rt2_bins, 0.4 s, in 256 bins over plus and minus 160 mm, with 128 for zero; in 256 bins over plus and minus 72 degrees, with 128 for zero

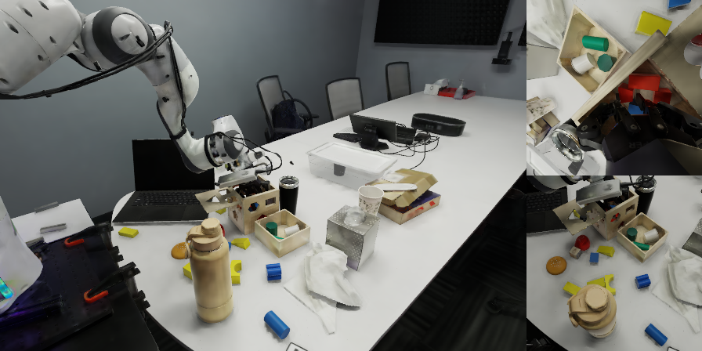R 686 40 59, 21 -29 -93, -54 76 -36, 42. Camera 124 -655 630, 57 69 -44, 76 -64 -1

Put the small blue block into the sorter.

0 123 128 156 128 128 128 134
